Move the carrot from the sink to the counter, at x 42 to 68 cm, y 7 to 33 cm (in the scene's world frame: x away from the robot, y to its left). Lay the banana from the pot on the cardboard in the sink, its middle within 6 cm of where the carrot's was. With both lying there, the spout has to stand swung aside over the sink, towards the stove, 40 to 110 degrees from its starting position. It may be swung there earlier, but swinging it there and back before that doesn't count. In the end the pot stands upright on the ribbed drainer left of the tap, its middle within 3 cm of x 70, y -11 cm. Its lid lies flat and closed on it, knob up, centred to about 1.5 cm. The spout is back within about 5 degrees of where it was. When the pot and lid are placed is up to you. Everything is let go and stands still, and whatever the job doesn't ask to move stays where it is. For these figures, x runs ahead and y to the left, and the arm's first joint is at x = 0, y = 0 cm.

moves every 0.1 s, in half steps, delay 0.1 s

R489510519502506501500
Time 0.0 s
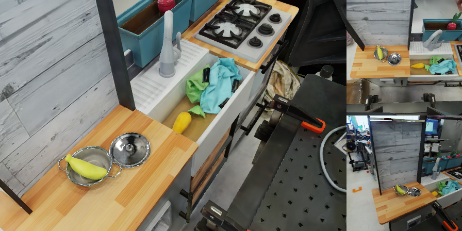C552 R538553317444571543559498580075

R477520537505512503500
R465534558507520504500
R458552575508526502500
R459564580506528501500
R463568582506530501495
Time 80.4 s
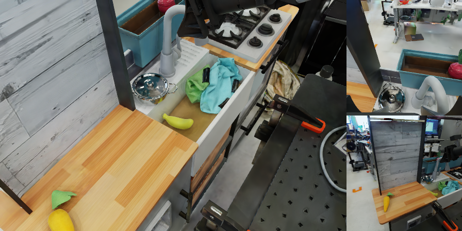C552 R507598392419544539542498591054

R555450524507486508500
R560464540507488508500
R545464534505490507500
R529490546503490506506
R511522550502488505506
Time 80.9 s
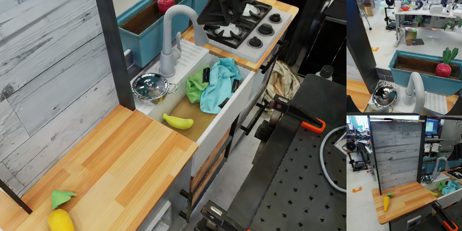C552 R517593398416539537539498592055

R505546544496488503500
R500568525491490500500
R496564511489494499500
R495546513494496499500
R494528515
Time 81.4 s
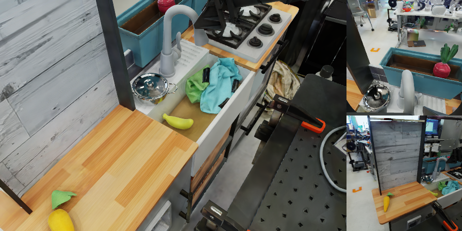C552 R515603404414538533535499593061

R495512513
R498510512
R497510510
R495514509
R494518506
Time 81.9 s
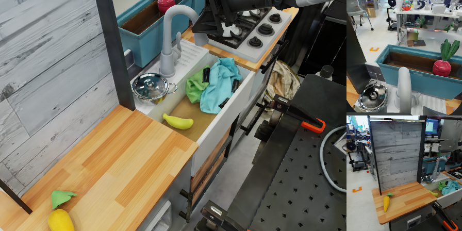C552 R514607407413537534535498593061

R493518505
R491516504
R491510504
R492502502
R494498503
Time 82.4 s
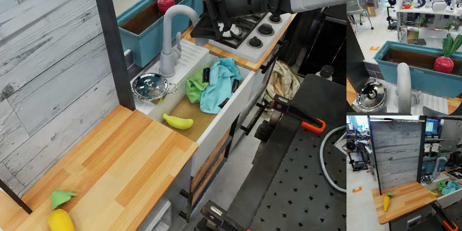C552 R514610407413538533535499594061

R496496503
R498496503
R498496503
R498498503
hold
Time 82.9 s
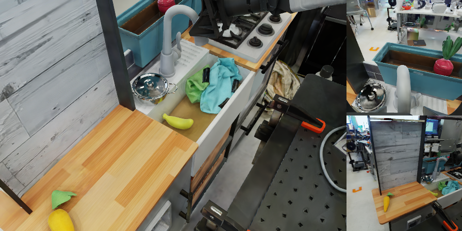C552 R513609408413537533535498594061

R501508494
R502510492
R501508494
R502506497
R502504497
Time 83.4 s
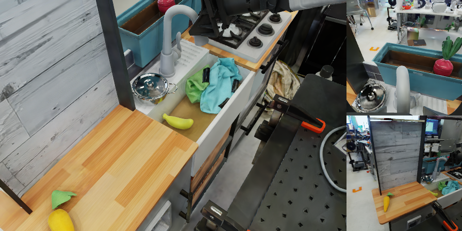C552 R513609408413537533535499594061

hold
hold
hold
R500502500500500500466
R500502500500500500466
R500502500500500500480
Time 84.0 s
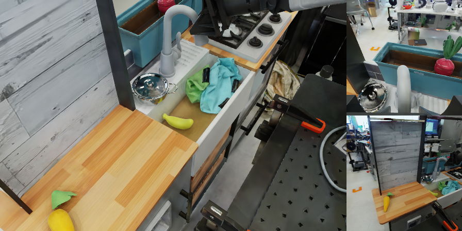C552 R513610407413538532535499594037

hold
hold
hold
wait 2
R500502496500508500500
R497500489500514500500
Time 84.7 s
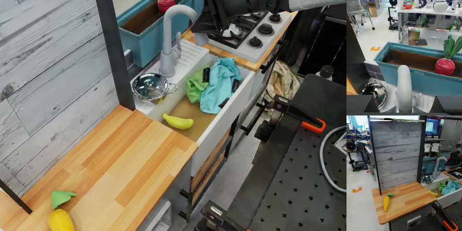C552 R513610407413538532534500594027

R494498485502524501500
R490478485502530501500
R487472486502538501500
R487472486502544501500
R485472482501548503500
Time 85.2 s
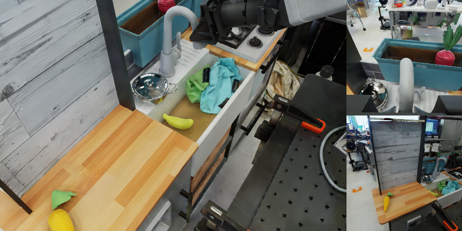C552 R512614403418538543546500589029

R483472481501550503500
R479470481501552503500
R477472480501554503500
R474472481503556504500
R472470480503556504500
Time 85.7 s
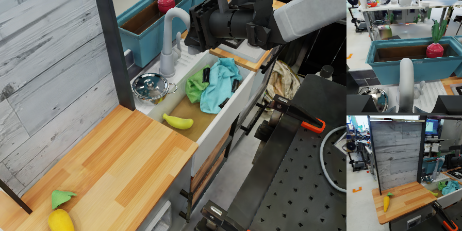C552 R510614399434540564569500572029

R471470482503558506500
R474468485503558506500
R478468490503558506500
R478468494503556506500
R479470500502554505500
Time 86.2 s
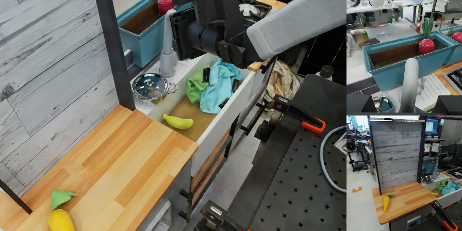C552 R503614394457539581588498548029

R481470501502550505500
R486470504503538504500
R488470505504534505500
R488470505504532505500
R490470506504530505500
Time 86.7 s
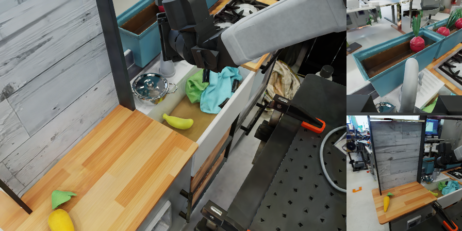C552 R499614393476540589596498527029

R490470506504530505500
R487472507504530505500
R492472507505524503500
R496472507505518503500
R501472507504510505500
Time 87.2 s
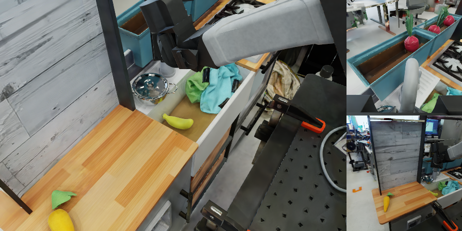C552 R497614392489540591599498513029

R502472508504510505500
R502472508505508503500
R501472507505508503500
R501472507505508503500
R501472507505506503500
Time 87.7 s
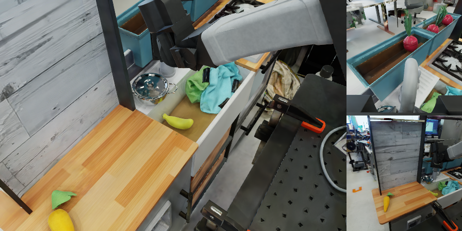C552 R497614392490540591599498512029

R498474508507504504500
R496476507507502504500
R494476506506500506500
R492478507504500505500
R492478507504498505500
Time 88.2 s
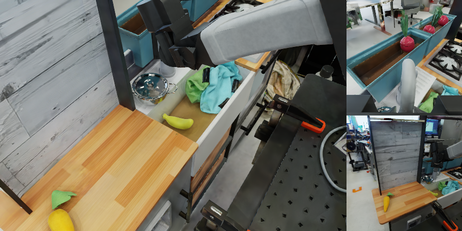C552 R498613393493540591600497509029

R492478507504498505500
R492484502503498504500
R494492499
R494496499
R494496499
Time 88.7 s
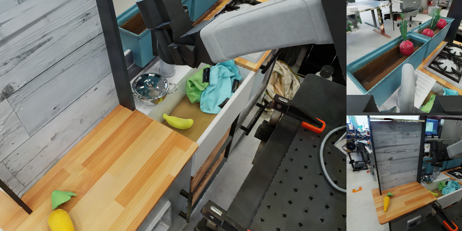C552 R498611394494538592600498507028

R494496499
R495496497
R496496500
R497496498
R495496497
R497496498
R498496499
R498496499
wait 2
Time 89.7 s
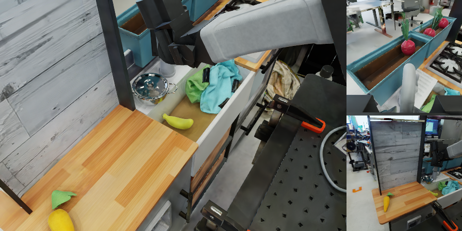C552 R497611393492538592600499509028

hold
hold
hold
R503504499
R503506499
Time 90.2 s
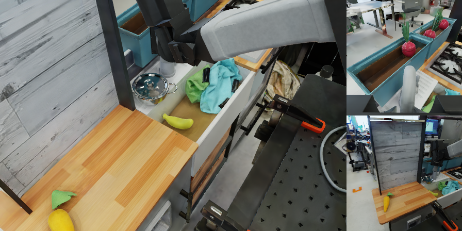C552 R497610394492538592600500509028

R503506499
R503506499500500500540
R503506499500500500540
R503506499500500500532
R504508497498500499510
R504508497
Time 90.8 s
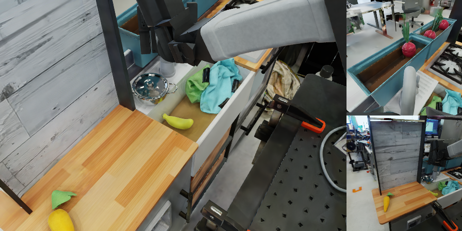C552 R497610394492537592600500509072

R504508497
R504506497
R499468493504500505500
R494428490509500509500
R493404468511500513500
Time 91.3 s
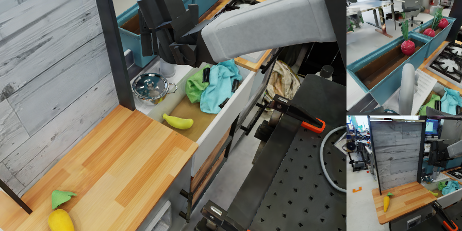C552 R498610392492539592600499509072

R488390452513500514500
R493416439509502512500
R498452439507504508500
R508488449503506504500
R517510461498508499500
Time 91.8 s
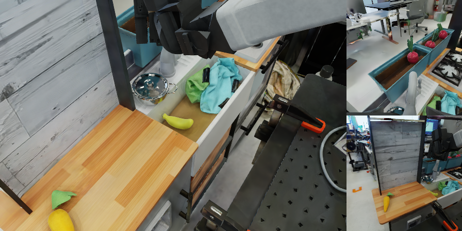C552 R495593381486534593599504513072

R519512474499510497500
R516502479500510500500
R512494484502508501500
R509490484502506501500
R509492484502506501500
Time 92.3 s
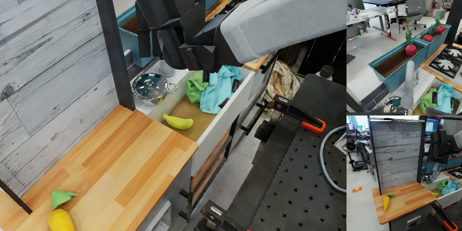C552 R497596375488536593599503512072

R511496485502508501500
R511500485503508499500
R508498491503506499500
R506498497502506501500
R505494503503506502500
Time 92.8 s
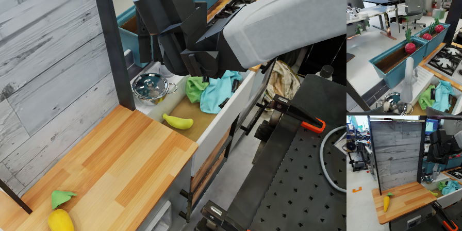C552 R498596372488536592599502512072

R506492506503506502500
R506492506503506502500
R507492504503506502500
R505492503503506502500
R503494502
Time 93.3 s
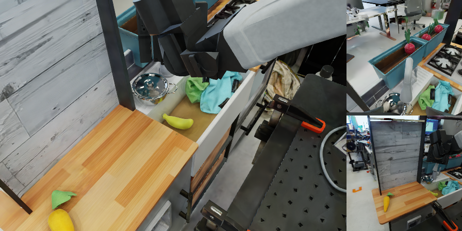C552 R499596372490535593599502510072

R502496501
hold
hold
hold
hold
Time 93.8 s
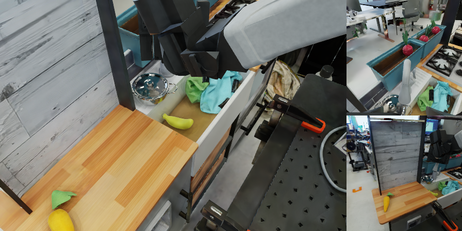C552 R499595372491534593600502509072

hold
hold
hold
hold
hold
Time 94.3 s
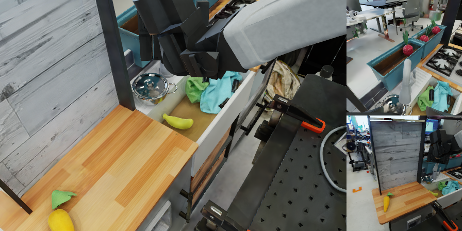C552 R499595372491534593600502509072

hold
hold
hold
hold
hold
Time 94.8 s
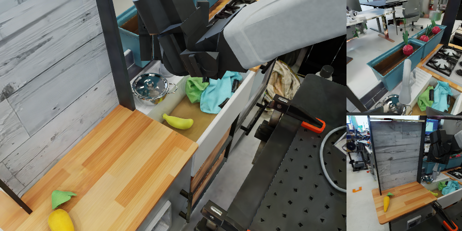C552 R499595372491534593600502509072

done
